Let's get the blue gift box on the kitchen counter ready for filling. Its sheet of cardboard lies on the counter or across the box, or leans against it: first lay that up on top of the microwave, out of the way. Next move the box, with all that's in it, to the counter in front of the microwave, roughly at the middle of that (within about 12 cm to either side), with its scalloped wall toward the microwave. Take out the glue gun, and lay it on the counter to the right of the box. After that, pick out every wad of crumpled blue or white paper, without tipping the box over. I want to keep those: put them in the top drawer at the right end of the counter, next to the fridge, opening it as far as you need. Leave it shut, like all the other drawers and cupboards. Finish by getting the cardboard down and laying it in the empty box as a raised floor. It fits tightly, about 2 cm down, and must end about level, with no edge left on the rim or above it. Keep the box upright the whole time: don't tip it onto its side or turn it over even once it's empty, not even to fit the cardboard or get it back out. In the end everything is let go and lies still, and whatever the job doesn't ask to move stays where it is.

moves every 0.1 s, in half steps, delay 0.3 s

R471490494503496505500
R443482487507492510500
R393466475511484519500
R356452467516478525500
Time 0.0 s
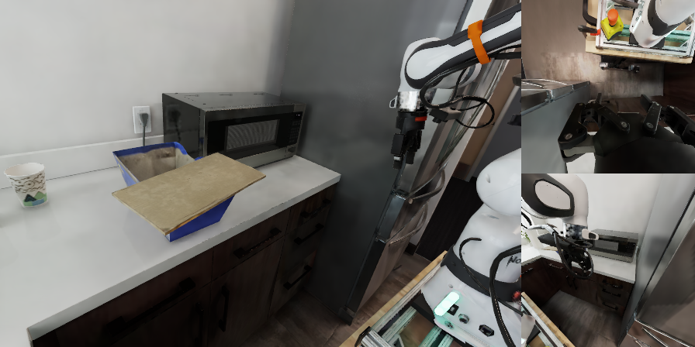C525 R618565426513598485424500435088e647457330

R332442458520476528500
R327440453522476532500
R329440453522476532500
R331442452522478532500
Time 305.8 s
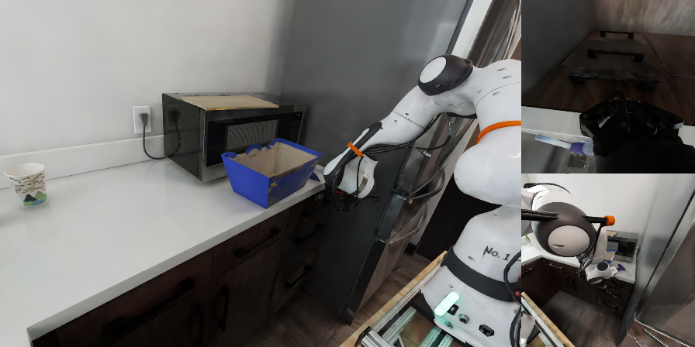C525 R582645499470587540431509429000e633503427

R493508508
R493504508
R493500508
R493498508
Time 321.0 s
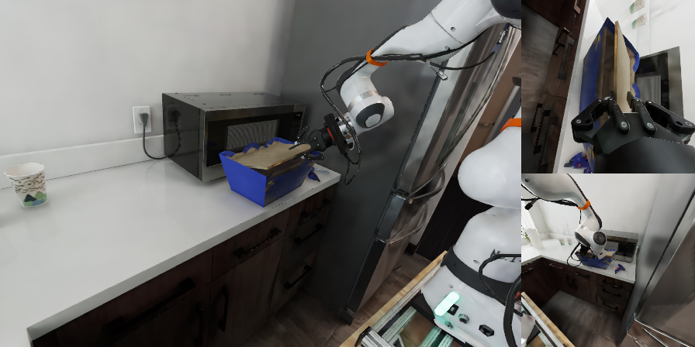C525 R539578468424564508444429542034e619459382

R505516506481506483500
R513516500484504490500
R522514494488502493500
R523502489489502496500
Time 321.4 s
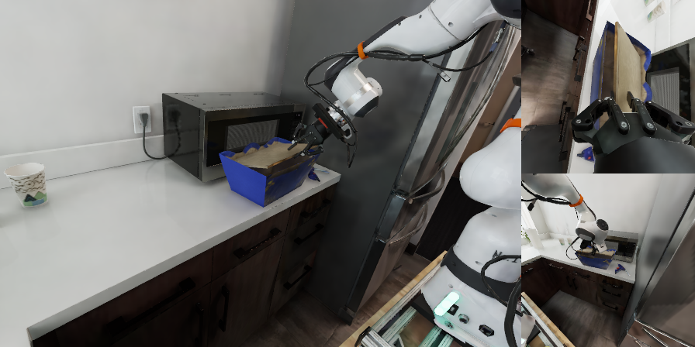C525 R539578468438578499433448552034e618459382

R525490479491500500500
R520490477491500500500
R515494480492498502500
R509500482492498502500
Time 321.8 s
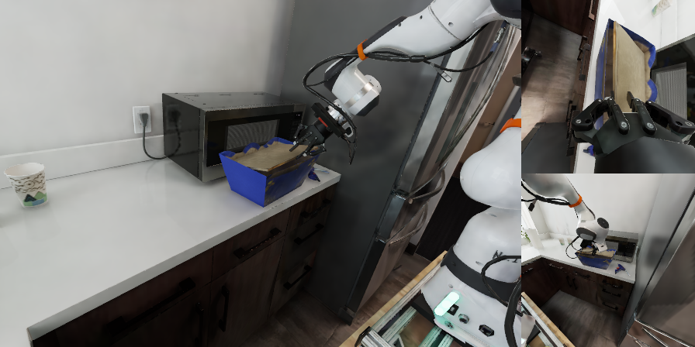C525 R541579468440580498432451554034e618459381

R508504485492498502500
R507508486492498502500
R506508488492498502500
R505506491494500501500
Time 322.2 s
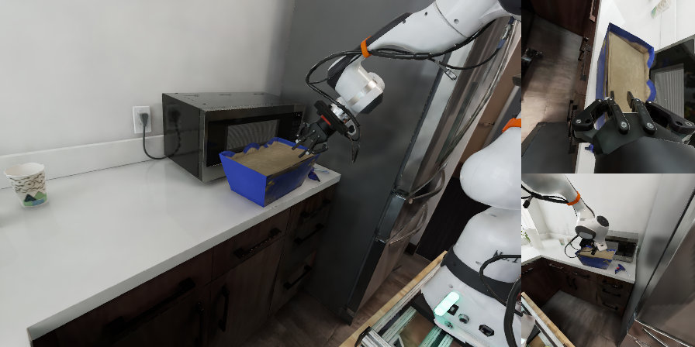C525 R542577467441580498432451554034e618458379

R503504496
hold
hold
hold
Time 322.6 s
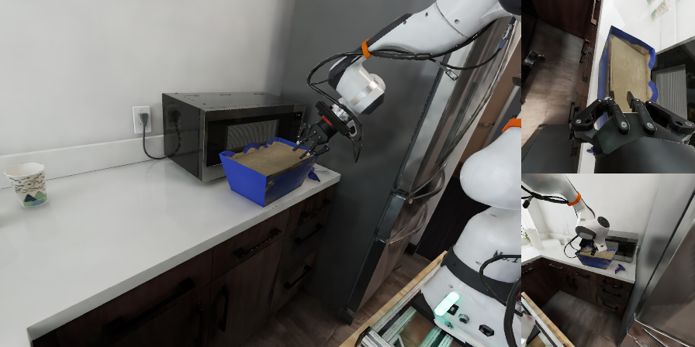C525 R543577465440580496432452556034e619458379

hold
R499488512498500496466
R499474521496500495466
R497474559490500487470
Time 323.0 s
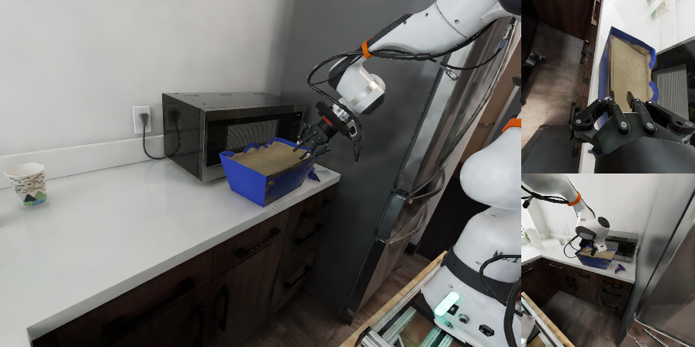C525 R543577465440580495432452556034e619458379

R494478594482500480480
R490496609481500478489
R482516612480502481500
R476544584484502490500
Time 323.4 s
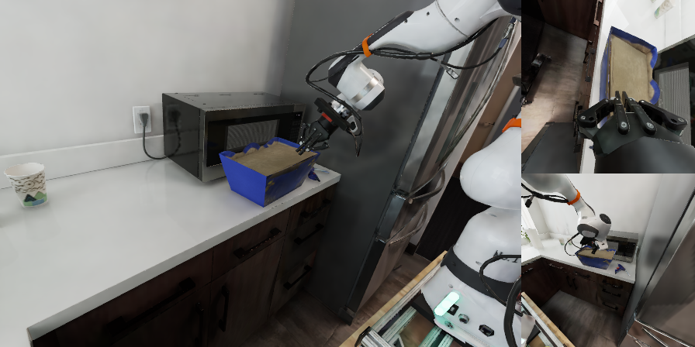C525 R545575468445583492429459557006e619458381

R472562558489500496500
R472560533494498501500
R475550523
R478538519
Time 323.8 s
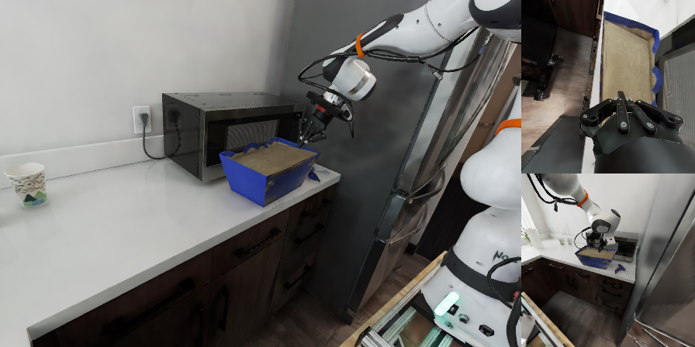C525 R546575480454588486426471561000e618463391

R481532520
R481532520
R482536522506500504500
R482538522508500503500
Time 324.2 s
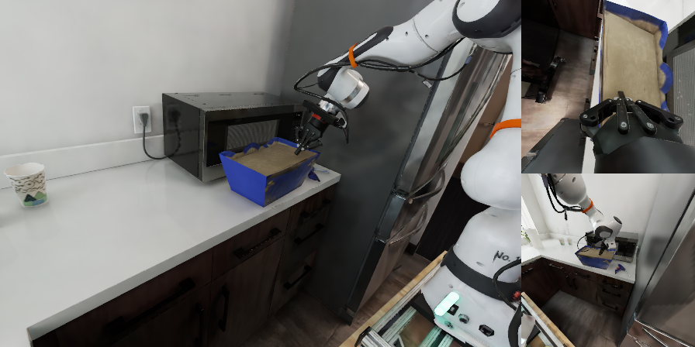C525 R545583481455587482425474562000e617467397

R482540522508498503500
R482536522508498503500
R482536522508498503500
R482536522508498503500
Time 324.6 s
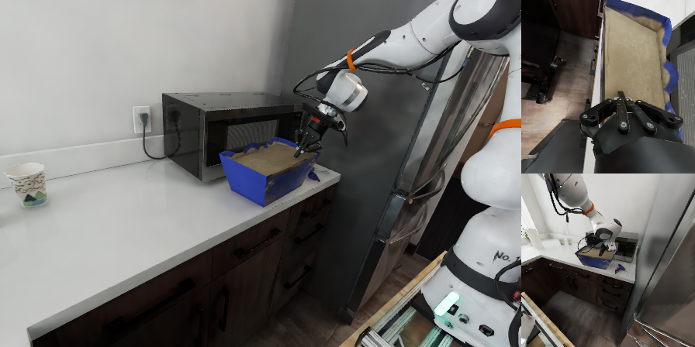C525 R545585481455587481426475562000e617468399

R482536522508498503500
R481534520508498503500
R481534520508498503500
R483534519508498503500
R483534519506498504500
R483534519506498504500
R483534519506498504500
R483532519506498504500
R483532519506498504500
R483540519506498504500
R483548519506498504500
R483556519506498504500
R483562519506498504500
R483560519506498504500
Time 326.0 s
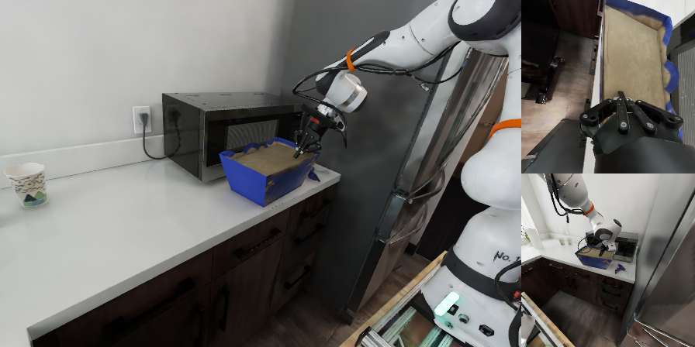C525 R545586481455587482426475562000e617468399

R483558519508498503500
R483556519508498503500
R483554519508498503500
R483550519506498504500
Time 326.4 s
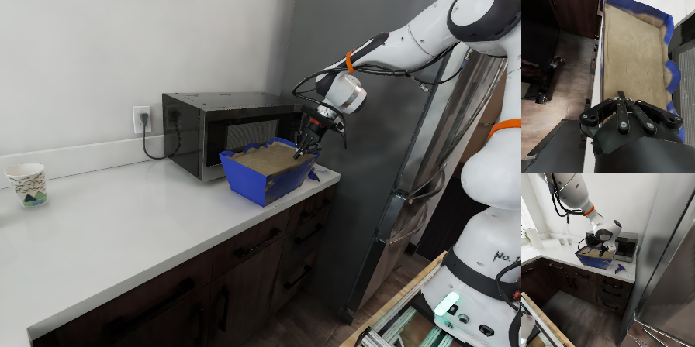C525 R545587481455587481426475562000e617469400

R482548518506498504500
R482546518506498504500
R482544518506498504500
R482542518506498504500
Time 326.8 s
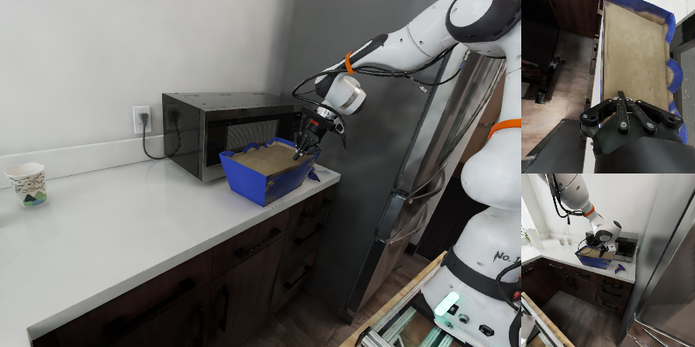C525 R545588481455587482426475562000e617469400

R484540517506498504500
R484538517506498504500
R484538517506500504500
R484510517
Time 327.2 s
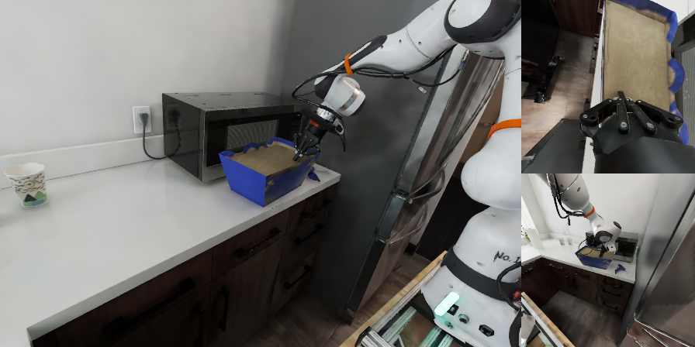C525 R545589481455588482425475561000e617470400

R484484517
R484446514
R485410511
R487384491504500503540
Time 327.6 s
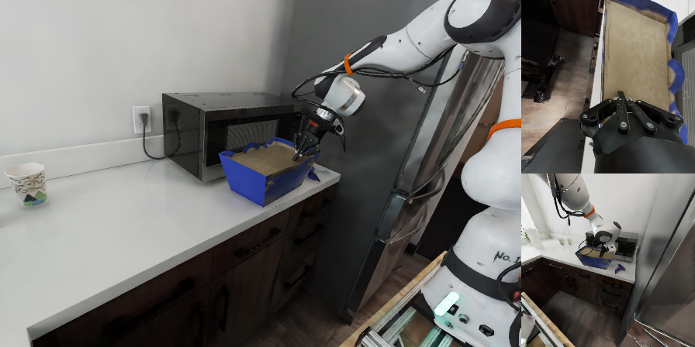C525 R545589481455588482425474561000e617469400

R489368468501500502540
R488372424498502501540
R487386389498502501540
R490414381498502501540
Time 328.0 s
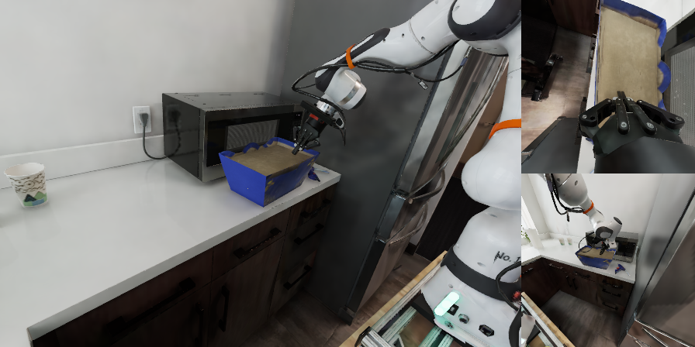C525 R543581483454588484425472560008e617467397

R495434387500504500540
R502458420500504500540
R505474449498504501539
R503484470498504501530
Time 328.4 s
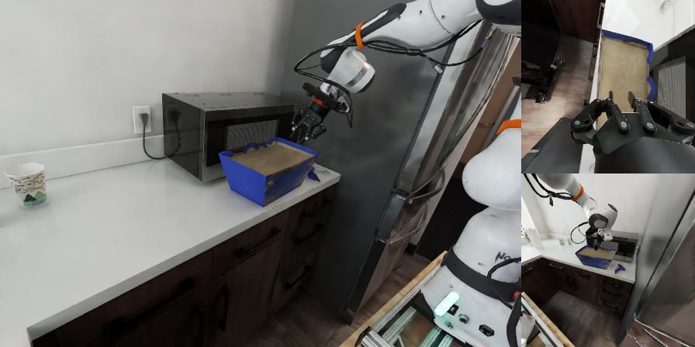C525 R540566471454587483425472559049e617460384

R500488482499504503521
R498488486499504503512
R497486488
R498486490
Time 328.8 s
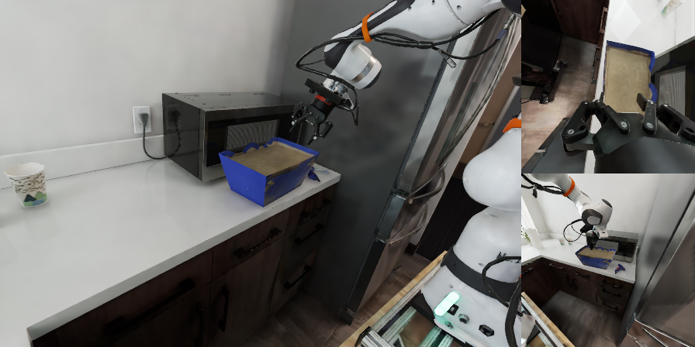C525 R541564466455588484424473559080e618457378

R498488492
R499492494
R498496496
R500500500
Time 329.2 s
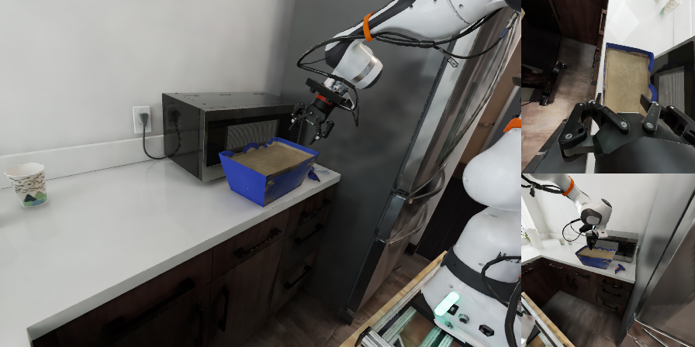C525 R541563464454587484426472561088e618457376

hold
R500504504
R500502504
R500502504
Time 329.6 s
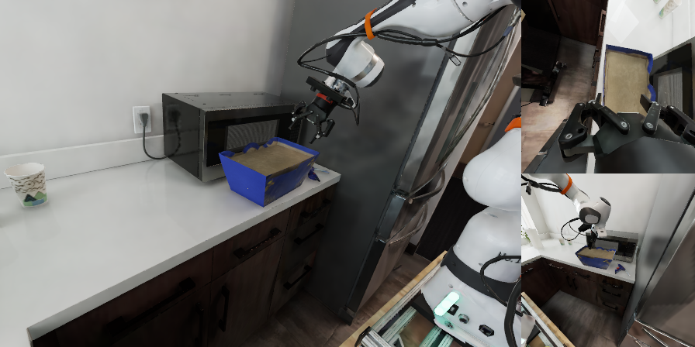C525 R541562464454587484426472561088e618456375

R500502504
R499502503
R499502503
R497502504
R497502504
R497502504
R497502504
hold
hold
R497500504
R497498504
R499498503
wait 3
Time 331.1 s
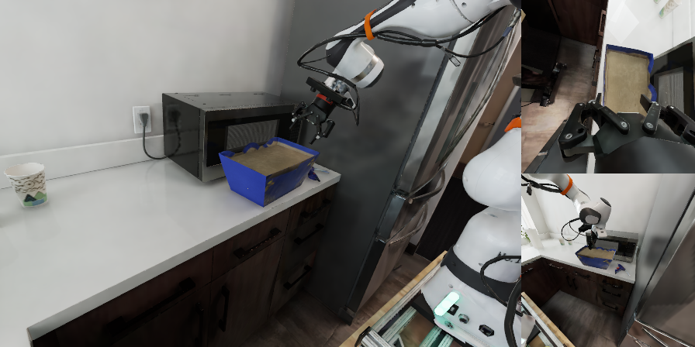C525 R541562464454587484426472561088e618457375

hold
hold
hold
hold
